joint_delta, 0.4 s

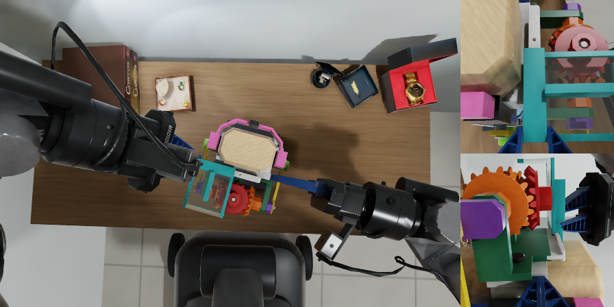R joints 5 -55 16 -117 -142 46 78, 284 -60 291, 26 97 0, -1 0 100, 0. L joints -50 58 -20 -110 109 90 139, 311 89 321, -15 -63 -76, -97 25 -2, 17. Camera 292 5 858, 6 4 -100, 1 -100 -4

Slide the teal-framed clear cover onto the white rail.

L494493494492495495487486
